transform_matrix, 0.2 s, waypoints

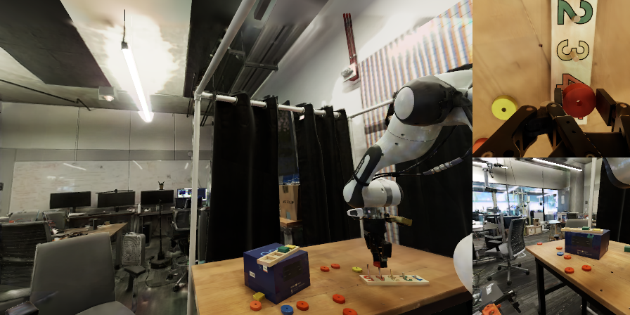R 453 -305 72, 0 -1 -100, -87 50 0, 36. Camera -57 508 389, 90 -40 15, -40 -92 -5
matrix: -0.500 -0.866 -0.005 0.453 -0.866 0.500 -0.006 -0.305 0.008 0.001 -1.000 0.072; gripper: 0.036

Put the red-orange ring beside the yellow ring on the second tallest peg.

matrix: -0.489 -0.872 -0.003 0.455 -0.872 0.489 -0.002 -0.305 0.003 0.002 -1.000 0.071; gripper: 0.000
